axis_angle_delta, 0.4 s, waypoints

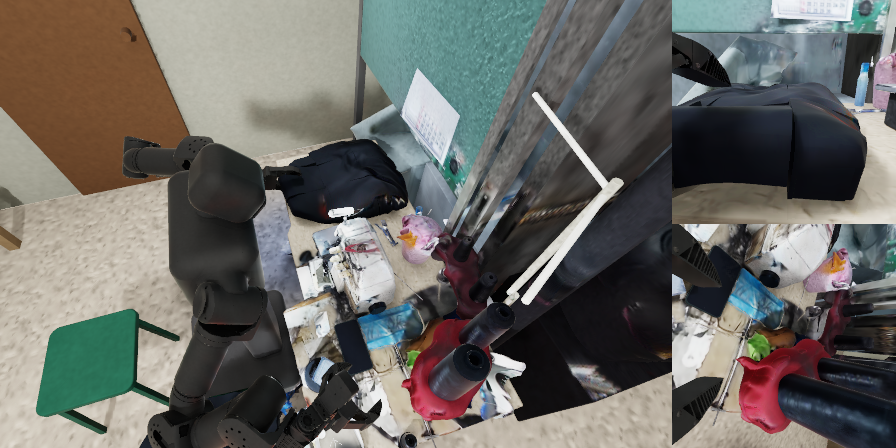R 261 -440 193, 74 31 -59, 39 -92 1, 94. L 279 375 63, 96 -10 -26, -26 -1 -97, 64. Camera 143 -580 1079, 17 56 -81, 96 -29 0

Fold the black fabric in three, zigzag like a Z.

left position: 0.0 -0.1 -0.1; rotation: 0.29 0.34 -0.90 0.2; gripper: 0.0
